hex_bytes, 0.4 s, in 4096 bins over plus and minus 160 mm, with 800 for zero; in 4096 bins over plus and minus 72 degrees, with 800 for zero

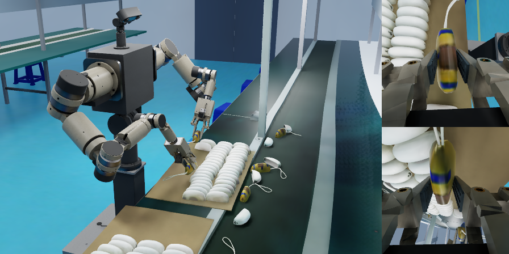R -3 786 1655, 37 82 43, -88 17 44, 27. L 31 734 1891, -26 84 -47, -95 -14 28, 27. Camera 861, 0 34 94, 100 0 0

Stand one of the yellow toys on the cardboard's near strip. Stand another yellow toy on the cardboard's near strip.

80EAE78677648067D2FFF800800800800800800FFF
